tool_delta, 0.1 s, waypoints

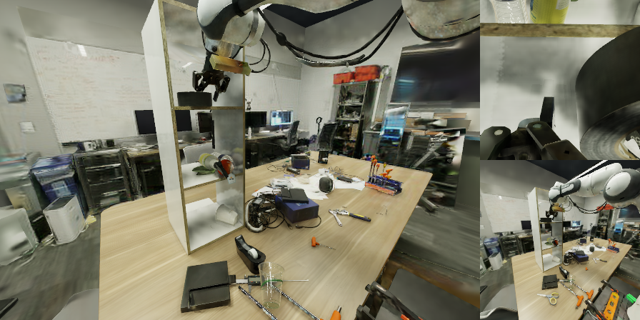R -126 -41 714, -32 84 43, -80 0 -59, 55. Camera 601, 0 28 96, 100 1 0

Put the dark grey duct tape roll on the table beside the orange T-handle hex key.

R493500502500498501453
